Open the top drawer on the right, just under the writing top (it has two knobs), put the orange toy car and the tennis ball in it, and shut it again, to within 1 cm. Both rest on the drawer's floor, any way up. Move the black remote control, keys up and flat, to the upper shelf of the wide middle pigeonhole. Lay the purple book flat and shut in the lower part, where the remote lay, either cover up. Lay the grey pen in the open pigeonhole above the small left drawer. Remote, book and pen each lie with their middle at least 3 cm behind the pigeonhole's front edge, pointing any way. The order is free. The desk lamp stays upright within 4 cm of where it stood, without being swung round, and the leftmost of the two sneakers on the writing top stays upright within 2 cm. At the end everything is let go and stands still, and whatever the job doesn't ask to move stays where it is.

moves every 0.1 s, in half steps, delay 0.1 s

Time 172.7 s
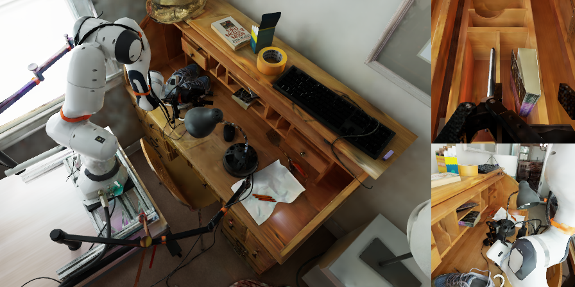C560 R500770468599502488498600500067e416658435

hold
hold
hold
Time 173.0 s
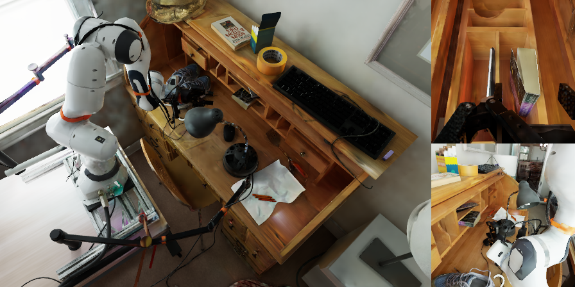C560 R500770468599502488498600500067e416658435

done
